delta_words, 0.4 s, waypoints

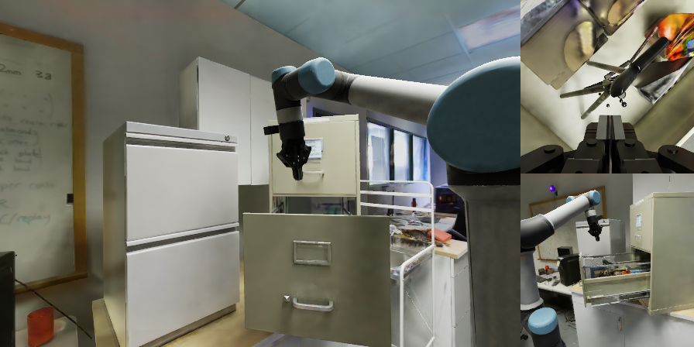R 115 -2 701, 15 98 16, 82 -21 54, 1. Camera 529, 0 -1 100, 100 2 0

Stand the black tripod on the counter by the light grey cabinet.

R right 6 down 17 away 5 cw 7 tipleft 2 open 40
